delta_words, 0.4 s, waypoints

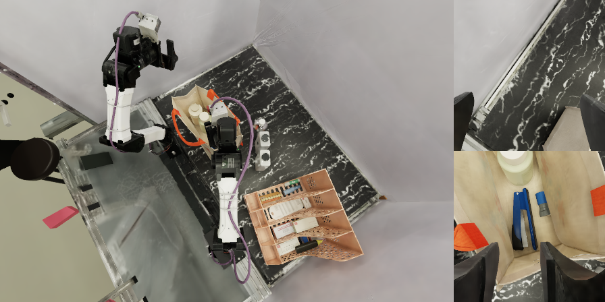R -33 727 265, -25 64 73, 95 3 30, 36. L -236 641 558, 35 43 83, 92 0 -38, 91. Camera 1044, 0 97 25, 100 0 0

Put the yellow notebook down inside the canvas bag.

R right 83 down 7 near 107 tipnear 6 cw 31 tipright 1 close 1 L right 0 tipaway 0
